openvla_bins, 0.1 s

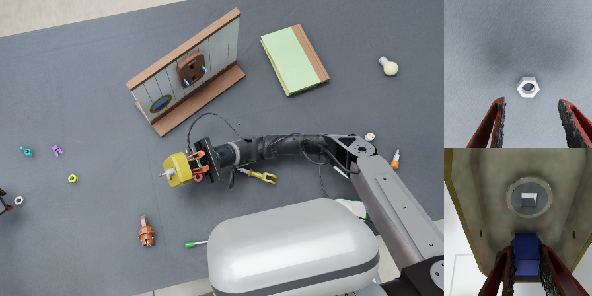R -84 44 814, -74 22 -64, 33 94 -6, 18. L -590 143 970, 1 24 97, -59 -78 19, 41. Camera 1029, 0 -27 -96

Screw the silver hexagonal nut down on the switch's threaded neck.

128 128 128 128 128 128 0 129 128 128 129 129 129 115
